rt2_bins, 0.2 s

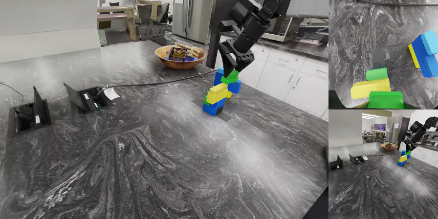R 402 -96 189, 44 -21 -87, -44 -90 -1, 55. Camera 288 568 460, 43 -69 -58, -84 -54 2

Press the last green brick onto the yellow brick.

0 137 128 130 128 128 135 102
